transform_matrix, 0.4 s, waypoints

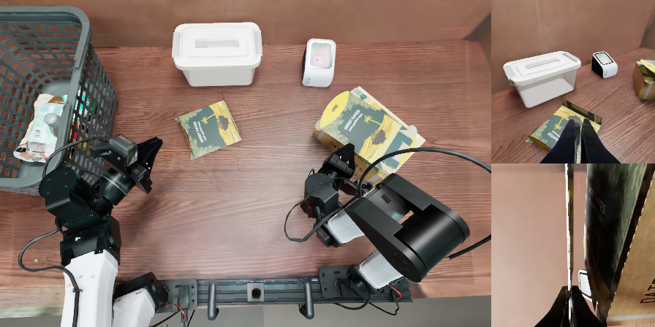R 310 -253 124, 78 -62 -6, -2 7 -100, 1. L 306 193 246, 78 -61 -15, -61 -79 2, 0. Camera 60 29 792, 33 -3 -94, -8 -100 0
right matrix: -0.626 -0.023 0.779 0.310 -0.779 0.071 -0.623 -0.253 -0.042 -0.997 -0.062 0.124; gripper: 0.001
left matrix: 0.126 -0.614 0.779 0.306 -0.077 -0.789 -0.610 0.193 0.989 0.017 -0.147 0.246; gripper: 0.000

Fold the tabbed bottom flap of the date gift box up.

right matrix: -0.313 -0.065 0.947 0.332 -0.950 0.016 -0.313 -0.210 0.005 -0.998 -0.066 0.154; gripper: 0.000
left matrix: 0.123 -0.617 0.777 0.306 -0.076 -0.787 -0.613 0.193 0.990 0.016 -0.144 0.245
